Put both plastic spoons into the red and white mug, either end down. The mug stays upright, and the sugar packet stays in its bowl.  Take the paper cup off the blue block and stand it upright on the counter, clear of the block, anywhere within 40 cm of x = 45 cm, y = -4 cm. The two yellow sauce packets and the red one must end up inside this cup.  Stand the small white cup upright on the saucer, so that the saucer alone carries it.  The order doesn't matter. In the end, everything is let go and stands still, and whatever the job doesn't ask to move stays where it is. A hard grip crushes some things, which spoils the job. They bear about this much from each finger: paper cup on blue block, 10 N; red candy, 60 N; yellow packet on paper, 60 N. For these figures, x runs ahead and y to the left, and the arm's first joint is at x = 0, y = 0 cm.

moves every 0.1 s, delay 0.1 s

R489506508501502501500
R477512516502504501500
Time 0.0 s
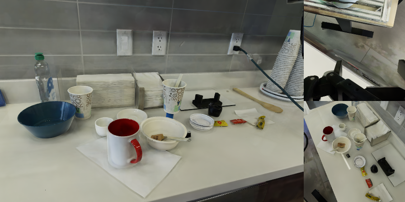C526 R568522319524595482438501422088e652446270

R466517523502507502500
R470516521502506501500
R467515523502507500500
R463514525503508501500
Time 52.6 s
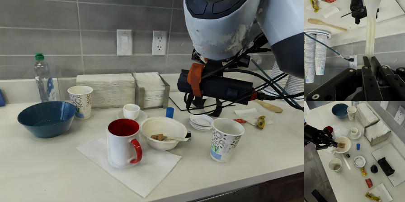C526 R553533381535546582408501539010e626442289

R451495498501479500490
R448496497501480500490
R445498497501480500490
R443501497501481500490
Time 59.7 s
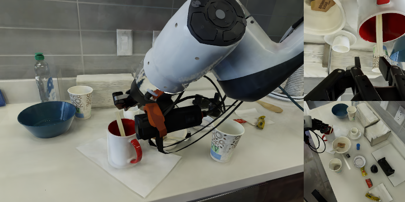C526 R497560367469571564410501456036e608448306

R545502495479489486500
R542502495481489487500
R533501495486491490500
R534503494485490490500
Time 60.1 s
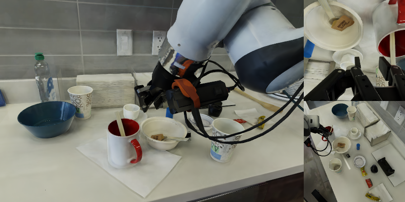C526 R508560367474586544415502447036e616444302

R536505493483489488500
R541511493483489488500
R544516493484490488500
R542524490489492491500
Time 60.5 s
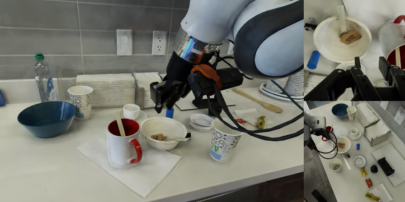C526 R518561367478593529420500440036e620443299

R536528487493495493500
R531529486496496495500
R519521488497497497500
R515517491498498498500
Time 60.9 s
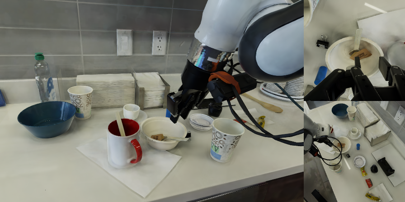C526 R529569365483596522422500437036e621443298

R512514493
R512514495
R511513496
R510512497
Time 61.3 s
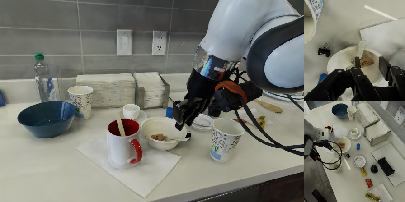C526 R532572363483596521422500437036e622443298

R509511498
R509511498
R509511499
R508510499
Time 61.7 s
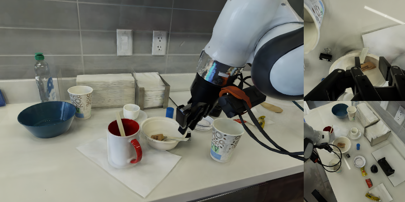C526 R533574362482596521422499437036e622443298

R505508499
R503506500
R502505500
R501504500
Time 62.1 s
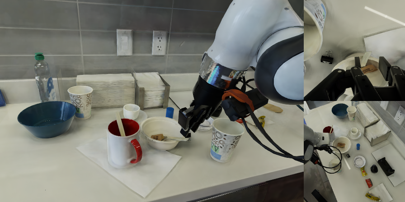C526 R535575362482596521423500437036e622443299

R502504500
R501504500
R501504500
R500503500
R499503500
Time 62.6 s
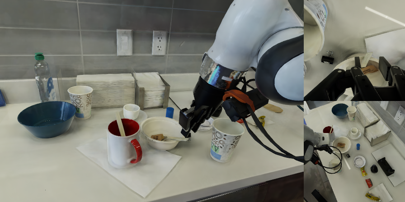C526 R535576362483596521423500436036e622443299

R499502499
R499502500
R498500500
R498500500
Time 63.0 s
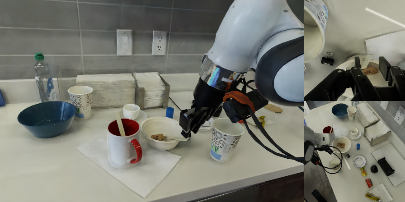C526 R536577362483596520423500436036e621443299

R498499500
hold
hold
hold
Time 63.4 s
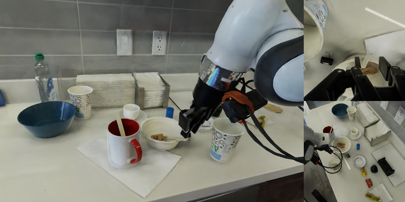C526 R535576362483596520424500436036e621443299

hold
hold
hold
hold
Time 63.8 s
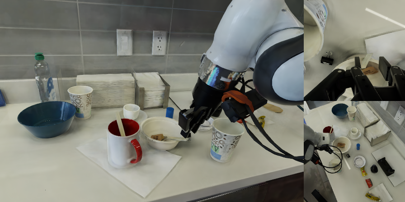C526 R535576362484597520423501436036e621443300

R498511500500504500500
R495522500499508500500
R494526501499508501500
R492526502499506502500
R492518502500503503500
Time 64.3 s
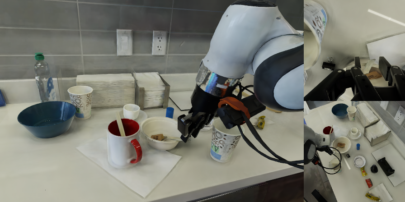C526 R536581362487597521420502439036e619444302

R492510502500502503500
R493504501500501503464
R494500501500501503464
R495499501501501503466
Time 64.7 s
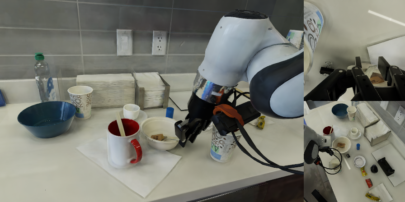C526 R535585363487597520420502440029e616445306

R496499500501501503476
R497500500501501503486
R499501499500501502489
R501501499500500501489
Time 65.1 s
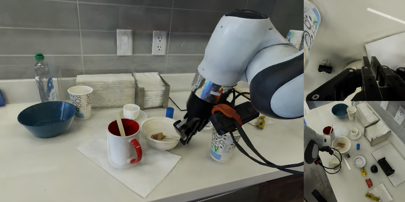C526 R533584363485597521419501441010e616445306

R502501499500500500489
R502500499
R501500499
hold
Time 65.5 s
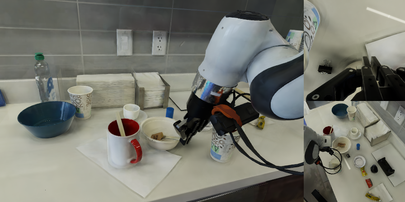C526 R534585363485597521419500441010e615445307

hold
R500491499496500498490
R500483500493500495490
R499473503487500490490
R498465505482499486490
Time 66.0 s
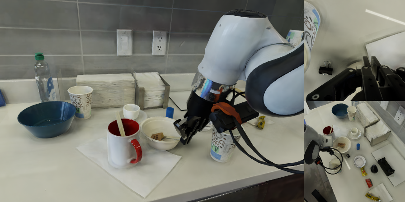C526 R534584364487598518418499443010e616445306

R494461506478498484490
R491461506476497483490
R488465507474497483490
R486471510473497484490
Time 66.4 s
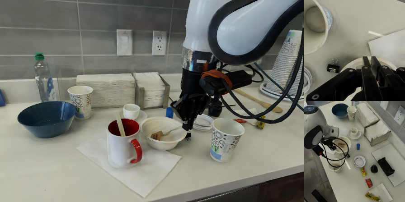C526 R535573366503600501418503443010e615445307

R483477512472498484490
R482479514472498485490
R481475513476496488490
R481469512480493491490
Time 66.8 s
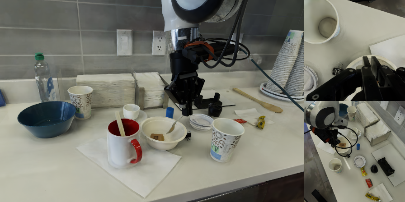C526 R534565370520596480418505442010e608450316

R482462509483492494490
R484455507485491495490
R487465503488492497490
R489477500491494498490
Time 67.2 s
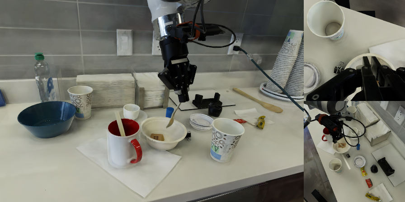C526 R531554375529591469422504438010e602457324

R492489497493496499490
R494494495494496500490
R495495494494496500490
R496494494495496500490
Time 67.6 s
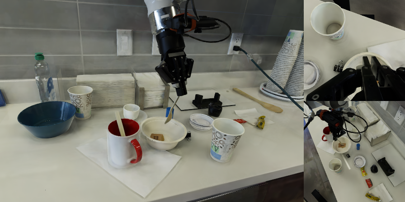C526 R530553375530590468423503437010e600459326

R496494494495497500490
R496495496497499501490
R498497497
R499499498
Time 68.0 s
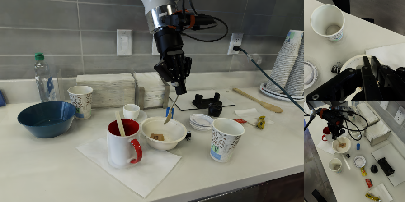C526 R529551374532589466425501434010e599460327

R500500498
hold
hold
hold
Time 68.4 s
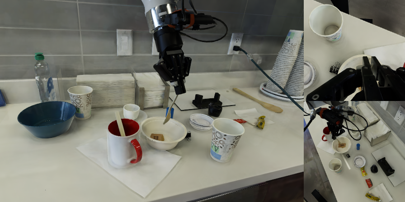C526 R529551374531588465425500434010e599460327

hold
hold
hold
hold
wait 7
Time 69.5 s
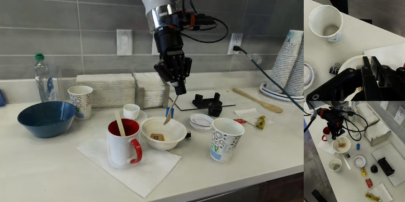C526 R529552374531588464424500435010e599460327

R495484494500492500490
R489469488500484500490
R483457482501478499490
R480449482502474499490
R473457480503477498490
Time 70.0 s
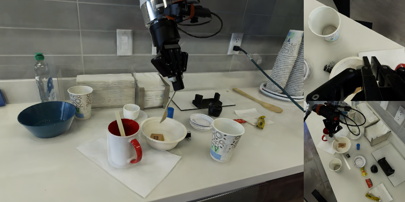C526 R526545369534588467434498425010e598460326

R469467480502481498490
R476481488502488498490
R472492490501491498490
R468499490501493497490
